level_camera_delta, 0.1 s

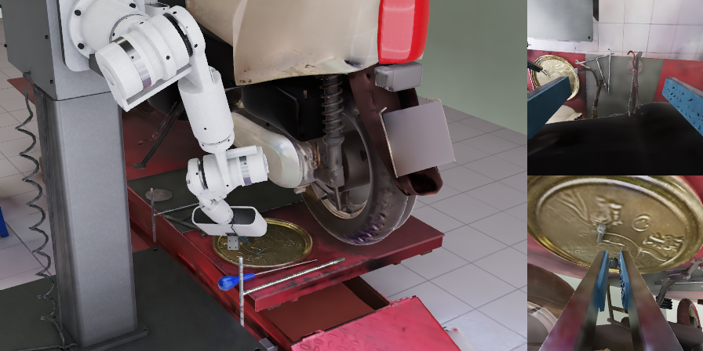R -41 977 1796, 30 70 65, -95 13 29, 10. L -305 611 2080, -2 100 -4, -58 2 81, 94. Camera 1036, 0 41 91, 100 0 0

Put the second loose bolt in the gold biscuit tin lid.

R501501500500500500491 L500500500500500500500
